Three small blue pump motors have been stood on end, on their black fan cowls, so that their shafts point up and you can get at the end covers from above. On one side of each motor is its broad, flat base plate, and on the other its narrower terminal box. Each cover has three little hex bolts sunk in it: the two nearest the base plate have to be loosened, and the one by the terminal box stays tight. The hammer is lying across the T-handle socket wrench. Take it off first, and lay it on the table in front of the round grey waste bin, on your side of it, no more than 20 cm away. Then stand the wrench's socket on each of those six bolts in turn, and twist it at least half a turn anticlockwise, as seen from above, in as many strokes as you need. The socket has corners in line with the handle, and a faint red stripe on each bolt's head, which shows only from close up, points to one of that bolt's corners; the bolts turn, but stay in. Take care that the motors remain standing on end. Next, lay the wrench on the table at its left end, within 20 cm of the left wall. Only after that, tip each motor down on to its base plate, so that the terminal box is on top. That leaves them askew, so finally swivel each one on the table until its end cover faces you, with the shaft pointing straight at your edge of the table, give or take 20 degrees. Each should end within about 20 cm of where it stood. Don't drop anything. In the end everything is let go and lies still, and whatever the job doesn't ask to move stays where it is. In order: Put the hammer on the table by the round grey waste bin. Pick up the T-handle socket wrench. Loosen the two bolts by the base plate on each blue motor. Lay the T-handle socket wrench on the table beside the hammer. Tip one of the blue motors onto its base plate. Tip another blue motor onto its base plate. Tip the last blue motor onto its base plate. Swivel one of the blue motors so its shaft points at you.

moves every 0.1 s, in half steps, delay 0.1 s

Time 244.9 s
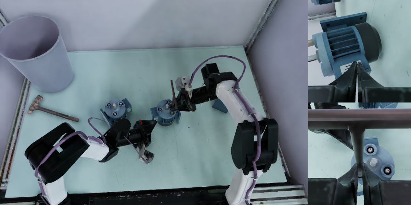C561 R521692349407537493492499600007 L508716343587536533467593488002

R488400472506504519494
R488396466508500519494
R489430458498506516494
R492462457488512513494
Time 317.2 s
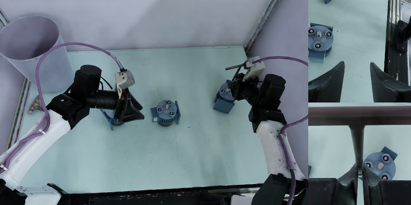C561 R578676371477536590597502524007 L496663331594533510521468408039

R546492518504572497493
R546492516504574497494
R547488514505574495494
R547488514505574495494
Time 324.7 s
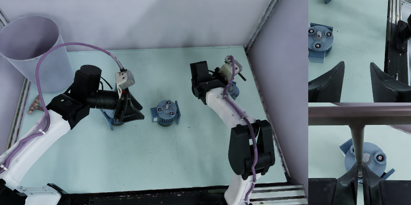C561 R583692378582533546550498413007 L496663331594533510521468408039

R500500500
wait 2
R499514496494498501494
R495530493488496502494
R496508503495488507494
R494488513503482510494
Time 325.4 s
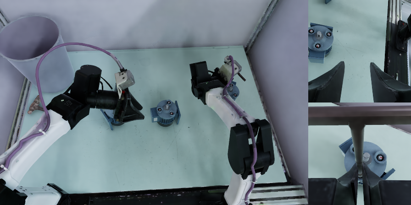C561 R583692378582533546550497414007 L496663331594533510521468408039

R493484523507472509494
R490478529511464508494
R495478526511462506494
R501476524510464501494
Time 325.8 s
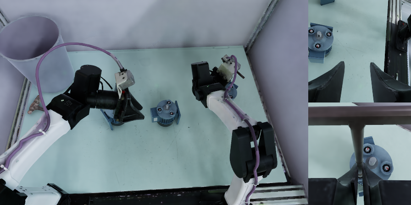C561 R581692380574536557562498421007 L496663331594533510521468408039

R501476522512464502494
R504474519510466499494
R506472513512460498494
R505470507514454498494
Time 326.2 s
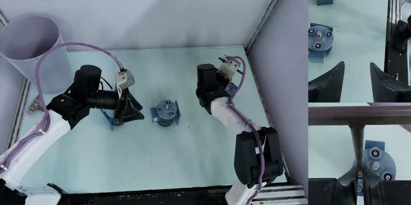C561 R579692382563536569574498433007 L496663331594533510521468408039

R504466503517450496494
R504462503517446496494
R501456504517444494494
R499450506519444492494
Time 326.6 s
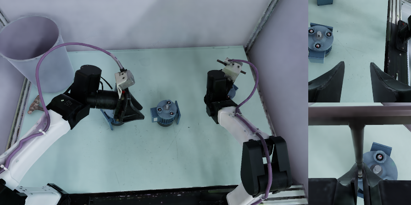C561 R579692382544535582588500453007 L496663331594533510521468408039

R497450504519442492494
R494452501519442490494
R494452501521440493494
R492454499521440491494
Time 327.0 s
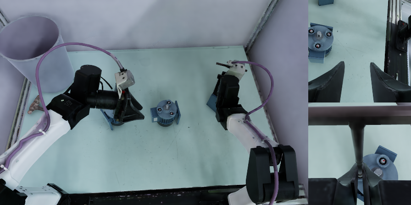C561 R578692381522535591597500476007 L496663331594533510521468408039

R492456497521440491494
R491458495519440490494
R492472497515440492494
R492486497509438493494
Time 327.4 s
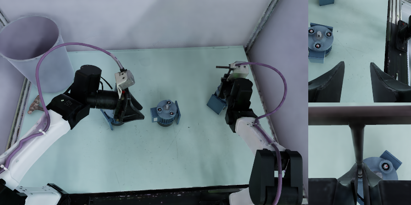C561 R577692381498534594600501502007 L496663331594533510521468408039

R493486495509438493494
R495486493509438493494
R495488493509440495494
R497488494509440495494
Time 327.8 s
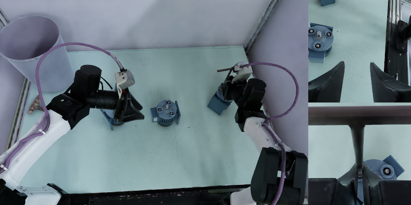C561 R577692380473534590596501528007 L496663331594533510521468408039

R497490490509440495494
R500492488508440497494
R500492486508440497494
R500494482510440499494
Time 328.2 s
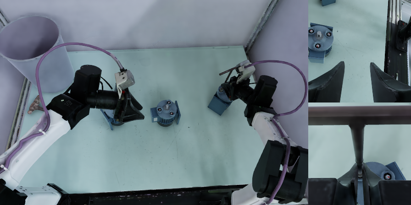C561 R577691379451533581586502551007 L496663331594533510521468408039

R499494480510442501494
R499496476508442503494
R501494476507444505494
R501492476507446507494
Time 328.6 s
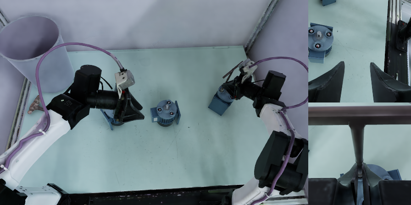C561 R577691378432532567571502571007 L496663331594533510521468408039

R503490476509452507494
R503488476509458509494
R503486478509464509494
R501484480509468511494
